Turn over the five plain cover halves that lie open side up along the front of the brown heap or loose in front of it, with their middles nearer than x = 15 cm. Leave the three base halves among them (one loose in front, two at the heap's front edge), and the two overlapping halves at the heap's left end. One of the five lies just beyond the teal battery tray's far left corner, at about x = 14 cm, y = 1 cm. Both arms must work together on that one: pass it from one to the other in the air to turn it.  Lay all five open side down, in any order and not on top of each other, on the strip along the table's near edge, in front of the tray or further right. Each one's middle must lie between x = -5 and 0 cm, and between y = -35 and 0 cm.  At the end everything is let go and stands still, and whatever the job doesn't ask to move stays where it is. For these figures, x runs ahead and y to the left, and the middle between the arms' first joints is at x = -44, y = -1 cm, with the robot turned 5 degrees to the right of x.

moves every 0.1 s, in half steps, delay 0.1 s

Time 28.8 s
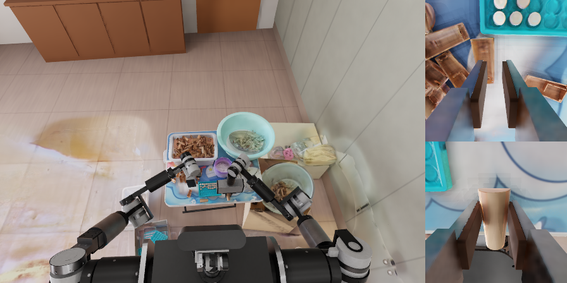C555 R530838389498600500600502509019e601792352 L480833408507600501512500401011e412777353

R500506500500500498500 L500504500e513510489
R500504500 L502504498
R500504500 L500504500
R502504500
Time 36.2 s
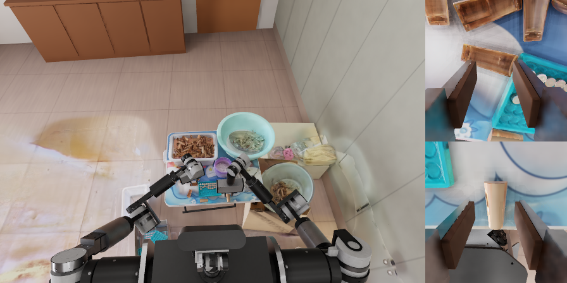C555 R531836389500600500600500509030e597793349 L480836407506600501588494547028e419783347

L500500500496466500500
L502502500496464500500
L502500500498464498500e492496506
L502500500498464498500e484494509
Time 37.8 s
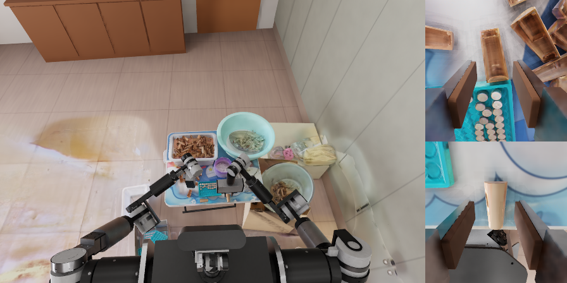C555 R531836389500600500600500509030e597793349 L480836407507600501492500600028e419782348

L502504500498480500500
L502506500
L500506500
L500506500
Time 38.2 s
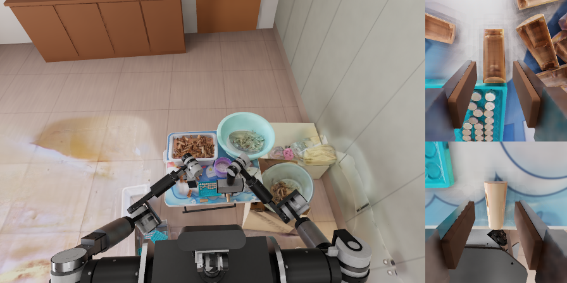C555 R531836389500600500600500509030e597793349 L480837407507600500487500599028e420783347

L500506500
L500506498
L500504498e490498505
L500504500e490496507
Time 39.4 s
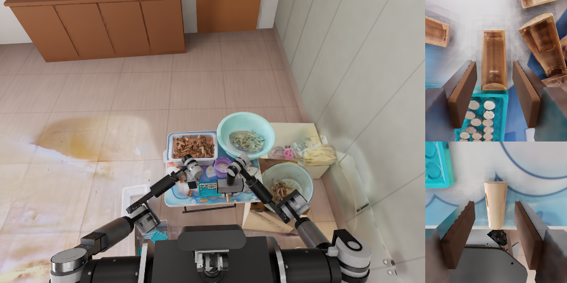C555 R531836389500600500600500509030e597793349 L480839407507600500487501599028e419783347

hold
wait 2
L502506500
L502510500
L500506500500500500488
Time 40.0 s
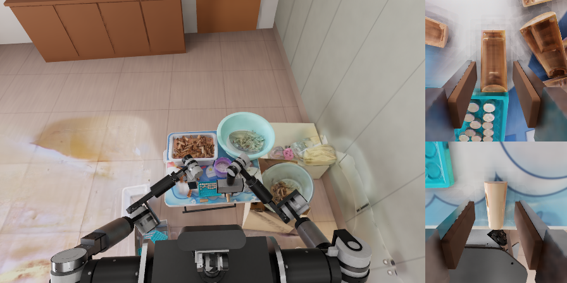C555 R531836389500600500600500509030e597793349 L480841407507600500487500599028e419783347

L500502500500500500488
L500500500500500500495
hold
hold
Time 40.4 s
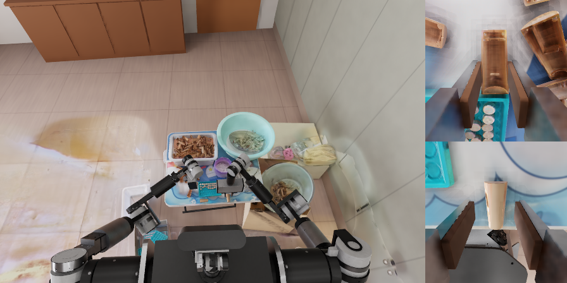C555 R530835389498600500600502510030e599794349 L481840407508600501488500599019e417784346

hold
R496494502504494508500 L502488498506504496500
R492490502511486513500 L504476498512508491500
R492490502513484513500 L504474498514510491500
R496494502506492508500 L502486498508506496500
R494492502509490512500 L502490498512510491500
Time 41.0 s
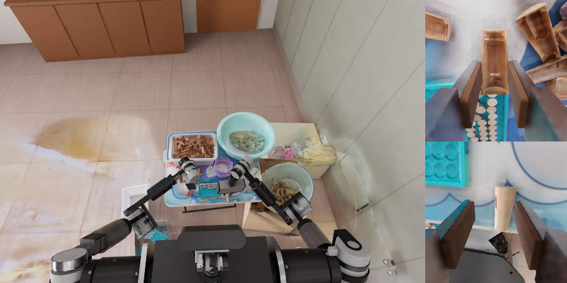C555 R529834390491599506598508518030e603796347 L481836406512599508492493599019e413788344

R484486505515480519500 L506484498521518483500
R484486505517478521500 L506484494525520481500
R484486505517478521500 L506484494527518483500e458546454
R484488503517478521534 L506486494525518483500e461544452
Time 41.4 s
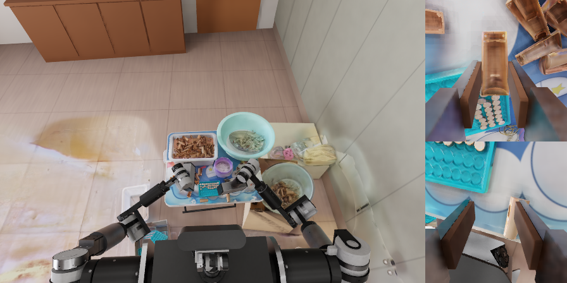C555 R524830391471594517590521538040e611800344 L483832406530592525506473596019e403796337

R482488505515478521534 L508486492525520481500
R482488505515478521514 L506486492525518483500
R484488505517478521500 L506488492525518483500
R484490503517478521500 L508486492525520483500e467536446
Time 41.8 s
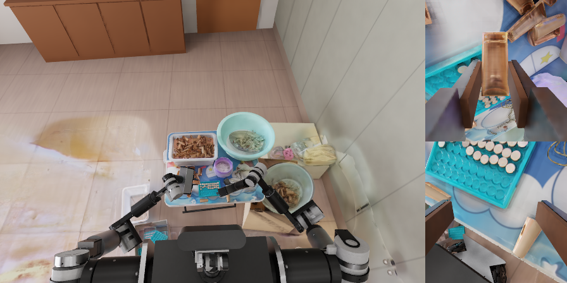C555 R520826392452585522578529556064e619804339 L485828405547581536514453587019e394803327

R482490503517480521500 L506486492525518483500e473534443
R482490505517480521500 L510486491525518481500
R482490505515478521500 L507488490525520483500
R484490503515478521500 L507488490523518483500
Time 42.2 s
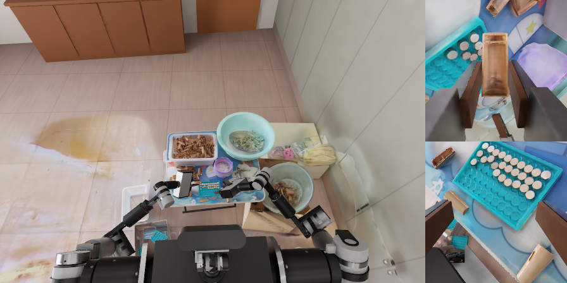C555 R516824393437574523564532570064e626806335 L487825404561567542518436575019e386808318

R484490505517478521500 L508488492523518483500
R482490505517478521500 L508488492525520483500
R482490503515478521500 L507488490525518483500e458504470
R482492503515478521500 L507488490525518483500e461500476
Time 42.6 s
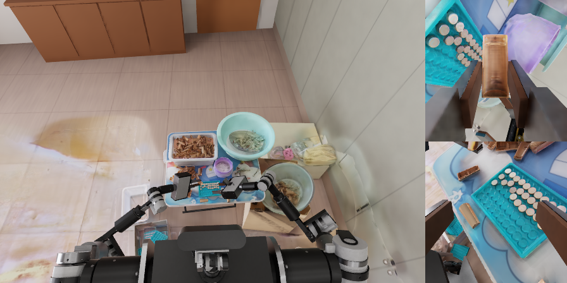C555 R511821393422560519545531584064e631808331 L490822402576549544518421558019e376808313

R482492503517478521500 L507488490525520483500
R482490503515478521500 L508488492525518483500
R482490505515480521500 L508488492525518483500
R480488505517480521500 L508488492523520483500
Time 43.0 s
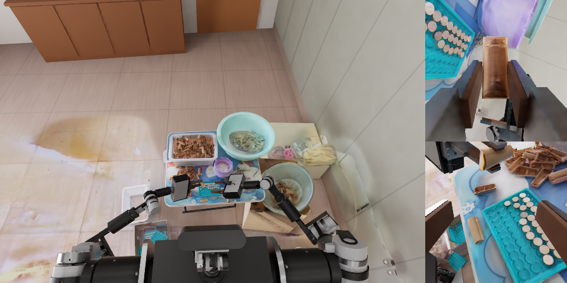C555 R507818394411543512525525594064e632809329 L492818400588528539512409539019e366805314

R480488503515478521500 L506488494525520483500e438426575
R480488503515478521500 L504488494525518485500e514510493
R480486503517478521500 L510480493529518480500e569564440
R480484505515478523500 L513472489531522472500e596576431
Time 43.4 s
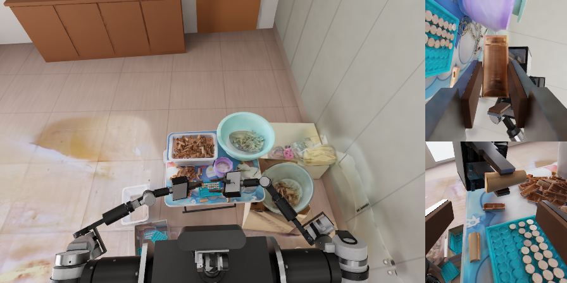C555 R503815395403525499502513599064e626809330 L494817398595512528507402519019e366802317

R480484505515478523500 L513468489530522470500e603560448
R482484505517478521500 L512470491529520472500e593536477
R482482505517478521500 L512478493525518479500
R488488505509488514500 L506490500513510489500
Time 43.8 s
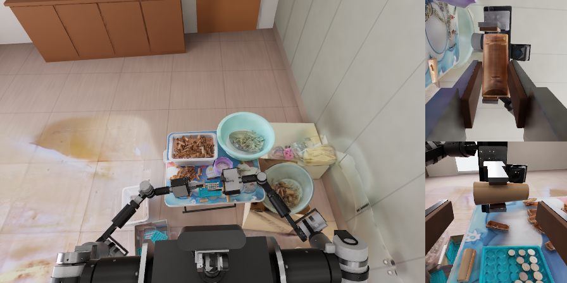C555 R500812395402512486486500599064e619808333 L496812395599492514492400499019e379810311

R496496504 L502496504
hold
hold
hold
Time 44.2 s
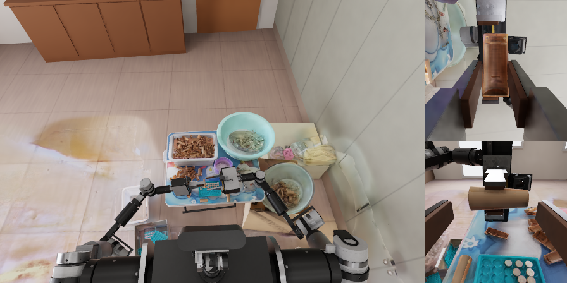C555 R499812395402510485485500599064e616807335 L497812396599490514490400498019e382810312

R492500500
R484500503504500500500
R482500501
R482500499504498500500
R490500499502498500477
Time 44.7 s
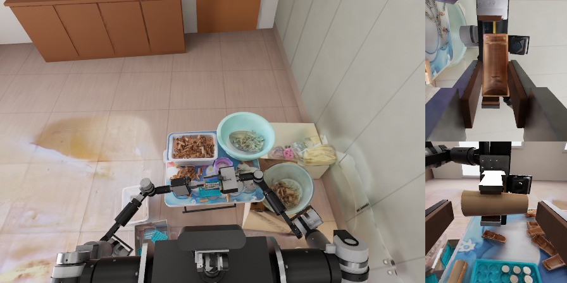C555 R496812396402511485484497599058e614806335 L497812396599490514490400498019e382810312

R496500500500500500477
R500502500500500500490
R500500500500500500494
R500500500500500500494
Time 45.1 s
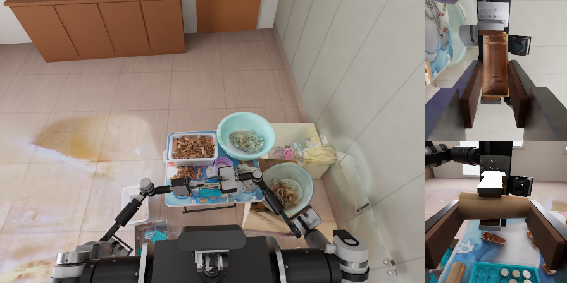C555 R496812396402511485484497599047e613806336 L497812396599490514491400498019e382810312

R500500500500500500494
R500500500500500500505 L498500500500500500509
L498500500500500500509
R508504500496506494500 L490504501498498506500
